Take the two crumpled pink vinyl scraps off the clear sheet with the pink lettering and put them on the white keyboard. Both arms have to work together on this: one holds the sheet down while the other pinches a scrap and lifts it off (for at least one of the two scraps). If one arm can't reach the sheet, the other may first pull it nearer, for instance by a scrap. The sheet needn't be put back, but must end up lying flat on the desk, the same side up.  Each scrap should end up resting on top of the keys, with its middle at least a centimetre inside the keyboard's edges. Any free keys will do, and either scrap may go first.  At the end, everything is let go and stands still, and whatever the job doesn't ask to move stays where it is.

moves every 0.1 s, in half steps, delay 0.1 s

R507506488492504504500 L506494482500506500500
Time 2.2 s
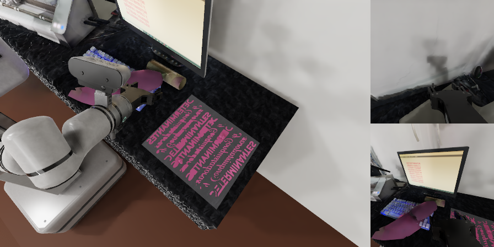C562 R473611336524557578595501470064e411591280 L378612508567559545557499418065e307593430

R514510475484506508500 L509490464499512502500
R524518455472510514493 L518482433500520503493
R532524441463514519493 L522476411502526504493
R536526432456516522490 L526474399499530504491
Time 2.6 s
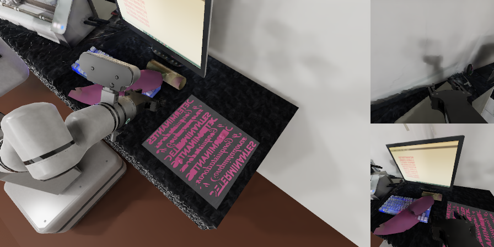C562 R476614329523570568593506463061e415587278 L381609498571559538548500412061e306593430

R539526429454516521493 L526474396498532506494
R539524429454516521491e561434479 L526470396499532504492
R539524429454516521494e564430488 L528468396500532503495
R541520429456516519491 L527470398501532506492
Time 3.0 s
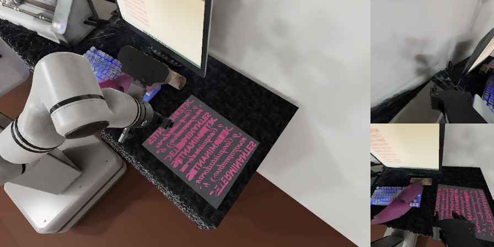C562 R484622313514592536585507448049e430575274 L387602474576562519524500403050e306592431

R540520430456518519494 L527470398501532506494
R536516439461516518493 L525472411500528503493
R533512447466512515495 L521478423500524503500
R525508464477508510500 L514484448500518503500
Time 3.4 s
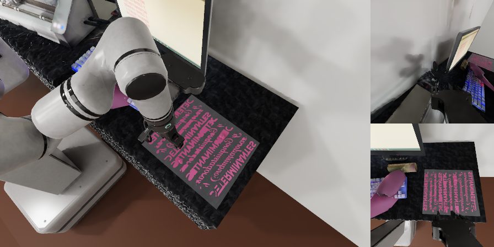C562 R490627300503600507578502437040e441565278 L392597455577564503505499400042e309590434

R517504478485506506500e526470515 L509488464502512501500
R508500489492502504500e512480504 L502496484
R504496498 L500500493
hold
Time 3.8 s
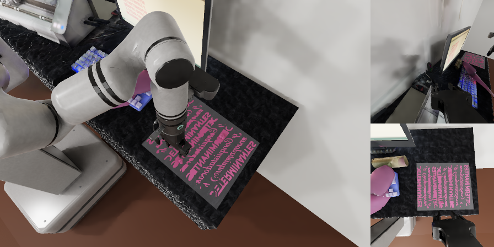C562 R493627297500600501576501435039e446561281 L393595451577564500500500400041e310589436

hold
hold
R501518498
R504536498
R504564498
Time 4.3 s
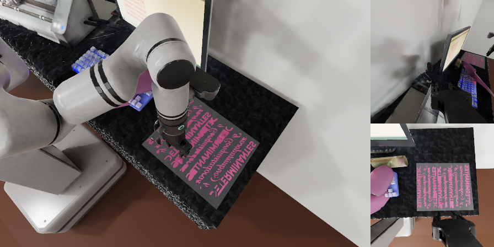C562 R493630297500600500576500435039e445563281 L393595451577564500500500400041e310589436

R506582499
R502582501
R500570503
R500550503
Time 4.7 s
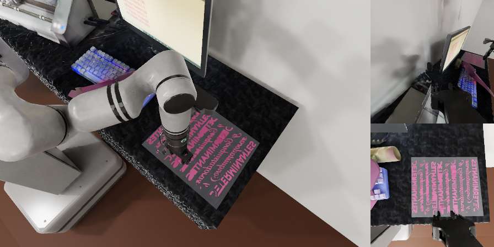C562 R494644297500600500576500435039e444568283 L393595451577564500500500400041e310589436

R500536503
R500518503
R499506502
hold
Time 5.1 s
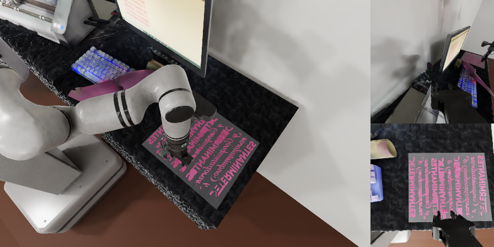C562 R494650297499600500576501435039e444571285 L393595451577564500500500400041e310589436

hold
R503506500
R506508499
R504508501
R504506501
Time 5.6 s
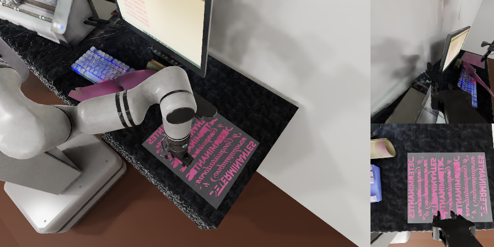C562 R495651297500600500576501435039e444571285 L393595451577564500500500400041e310589436

R502508501
R500510500
R500512500
R500512500
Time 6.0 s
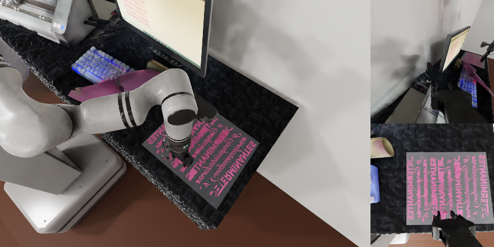C562 R495653297500600500576501435039e444571286 L393595451577564500500500400041e310589436

R499510502
R497508500
R498508499
R498510499
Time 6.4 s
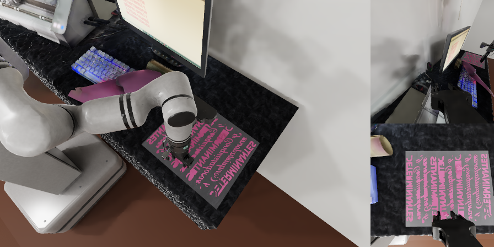C562 R495655297500600500576501435039e444572286 L393595451577564500500500400041e310589436

R498508499
R500500500
hold
hold
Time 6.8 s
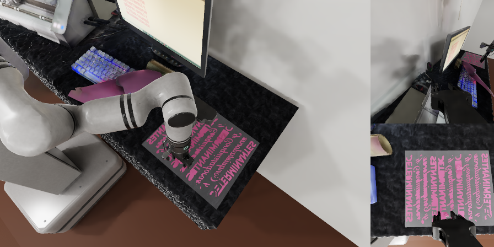C562 R495655297500600500576500435039e444572286 L393595451577564500500500400041e310589436

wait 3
R500502500500500500473
R500502500500500500473
R499500502500500500482
R499500502500500500495
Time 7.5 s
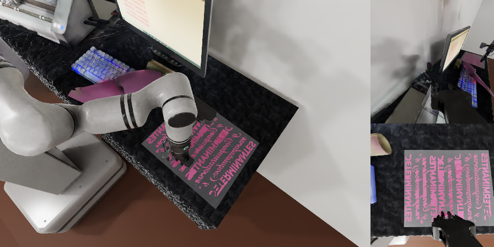C562 R495655297500600500576500435016e444572286 L393595451577564500500500400041e310589436

R500500500500500500495
R500500500500500500495
R500500500500500500505
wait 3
R481498498500506500500 L507504480503506500500
R462496497500510500500 L513506462506512499500
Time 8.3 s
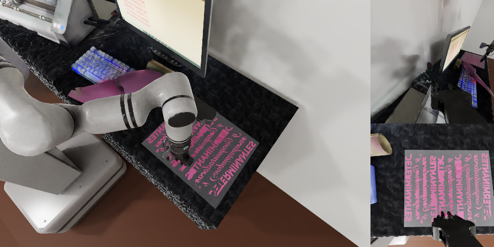C562 R494654298500600500575500434016e442573285 L394596449576564499498501400041e311590434

R445500493502514501500 L523512430508522496500
R438502496500518500500 L531516408512530494500
R436504499499520502500 L536520397513534492500
R437504500499520502500 L536518397513534492500
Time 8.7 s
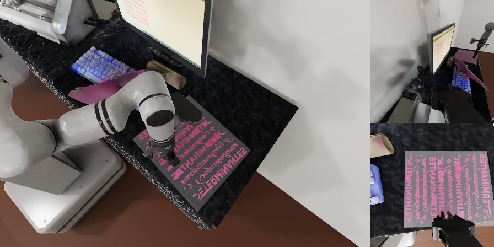C562 R482654298500600500566500425016e434577279 L400599432577563489477511403041e313593430

R439502501500520500500 L535518394512532494500e504516475
R438502503500520500500 L537516395513532492500e500510483
R438502506500520500500 L536518397513534492500
R437502510500520500500 L536518397513534492500
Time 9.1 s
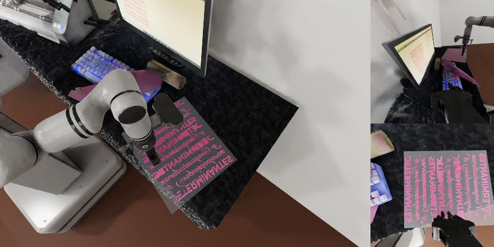C562 R470654299500600500554500416016e424581276 L407603409575561476455522414041e316596425

R440502513500520500500 L537516395513534492500
R441502515500520500500 L538516393513534492500e521492508
R442502517500520500500 L538516393512532494500e524484521
R441506518500518503500 L536520399515532494500
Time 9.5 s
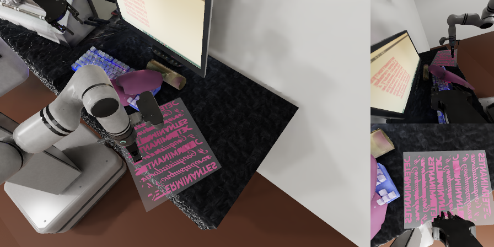C562 R458654303500600501541500409016e416586276 L414607386570561463436532430041e322597422

R452506517500522503500 L537518398516534492500
R465502513500528500500 L538516393513536492500e560476510
R479502512501520498500 L541524396513536492500e562466517
R486502512501514498500 L541534403518536493500
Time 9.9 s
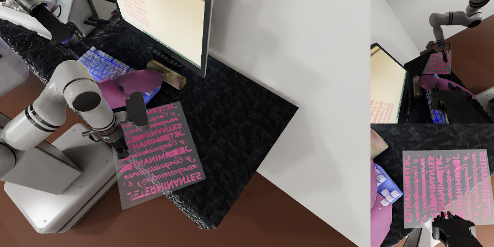C562 R450655305500600500526500403016e410589277 L422612364562562453422542453041e332593422

R495500506500508500500 L541542413514528495500
R498500506e504488488 L540544420506520495500
R502500504e505486484 L539554435502510497500e538484486
R503498502 L540558440e538478493
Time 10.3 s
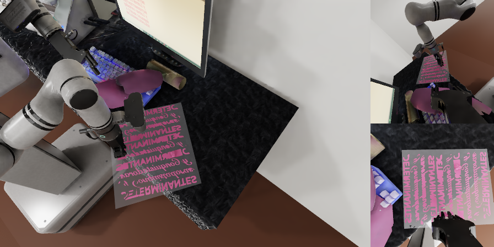C562 R449655306499600500522500402016e409589277 L429621350557564448418547468041e342590419

R503498502 L541564456
R502500504 L541566459
L538564463e554454495
L537558468e563442490
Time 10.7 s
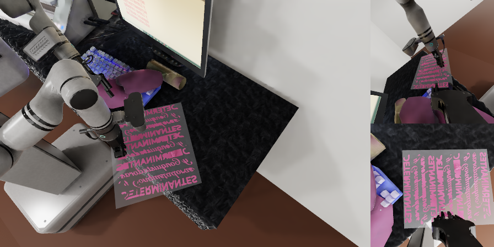C562 R449655305499600500522500402016e410588276 L437637339556564447417546468041e351584417

Re503490490 L530540480
Re502488487 L522524487
L510510490
L505502496
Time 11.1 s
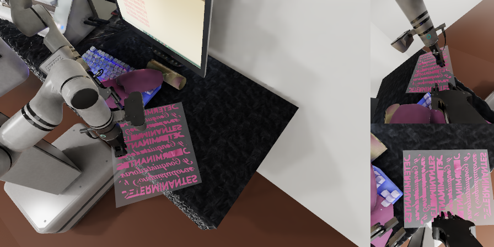C562 R449655306500600500522500403016e410587275 L441644336556564448418547469041e358577415

hold
hold
hold
hold
